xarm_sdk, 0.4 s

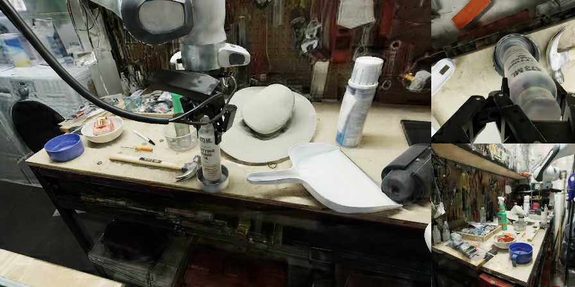R 404 -448 145, -1 2 -100, 32 95 1, 48. Camera -53 -614 453, 79 26 -56, 27 -96 -6
arm.set_servo_cartesian([403.9, -447.6, 144.8, 179.4, -0.9, 161.1])
arm.set_gripper_position(468)

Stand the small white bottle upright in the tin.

arm.set_servo_cartesian([402.4, -450.0, 127.1, 180.0, 0.2, 161.0])
arm.set_gripper_position(86)
